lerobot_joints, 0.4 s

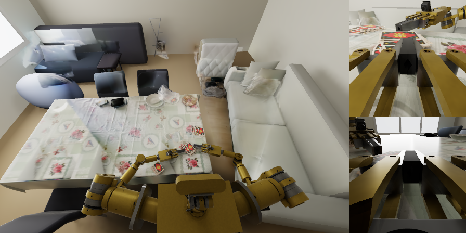R joints -97 77 105 -72 106 72 -111, 455 -117 31, 36 93 -8, 93 -36 0, 0. L joints 74 87 -69 -73 -87 41 83, 409 -5 28, 25 -96 -14, -97 -26 1, 0. Camera -111 80 1201, 62 -2 -79, -4 -100 -1
{"right_j1.pos": -96.9, "right_j2.pos": 77.0, "right_j3.pos": 104.9, "right_j4.pos": -71.9, "right_j5.pos": 105.8, "right_j6.pos": 71.9, "right_j7.pos": -110.6, "right_grip.pos": 0, "left_j1.pos": 73.5, "left_j2.pos": 86.6, "left_j3.pos": -69.1, "left_j4.pos": -73.1, "left_j5.pos": -87.1, "left_j6.pos": 41.0, "left_j7.pos": 82.6, "left_grip.pos": 0}

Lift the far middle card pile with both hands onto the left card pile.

{"right_j1.pos": -97.4, "right_j2.pos": 76.5, "right_j3.pos": 105.4, "right_j4.pos": -72.8, "right_j5.pos": 106.1, "right_j6.pos": 72.1, "right_j7.pos": -110.0, "right_grip.pos": 0, "left_j1.pos": 74.2, "left_j2.pos": 85.6, "left_j3.pos": -68.8, "left_j4.pos": -75.3, "left_j5.pos": -86.6, "left_j6.pos": 41.0, "left_j7.pos": 80.9, "left_grip.pos": 0}
